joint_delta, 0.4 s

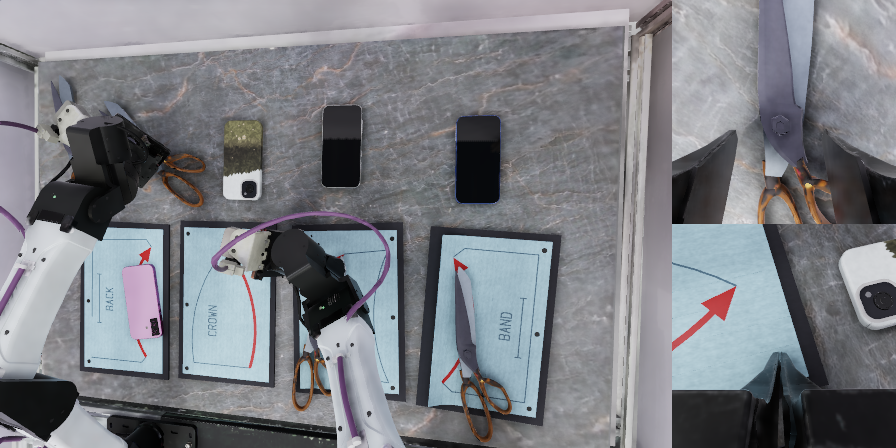R joints 32 127 73 22 -38 -21, 404 64 25, 24 88 -40, 96 -27 -1, 0. L joints -9 139 116 -38 -34 -45, 561 296 31, 47 49 -73, 71 -70 -1, 62. Camera 456 -199 681, -3 19 -98, 1 -98 -19

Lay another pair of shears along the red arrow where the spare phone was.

R502501500489507499500 L497506476533498503499
